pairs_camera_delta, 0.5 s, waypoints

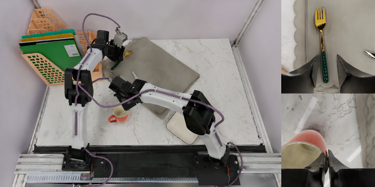R -68 63 962, -26 14 95, 82 -49 30, 6. L -124 -215 1134, 51 -14 85, 73 60 -33, 34. Camera 950, -2 -49 -87

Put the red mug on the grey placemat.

R: position x=+18 y=-30 z=-35 rotation rx=+0.5 ry=+1.3 rz=+3.0 grip=-6 | L: position x=+0 y=+0 z=+0 grip=+1
